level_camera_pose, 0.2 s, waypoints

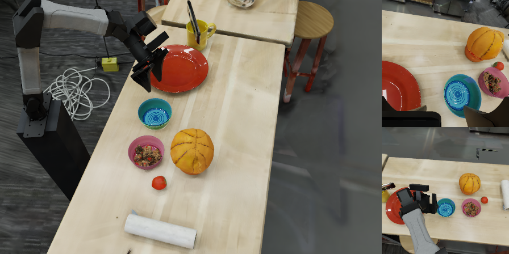R -129 901 785, 58 66 -47, -40 -27 -88, 74. Camera 1008, 0 83 56, 100 0 0
R468725446558566453460473412074

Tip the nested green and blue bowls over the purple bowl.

R468723447560565454459475412074
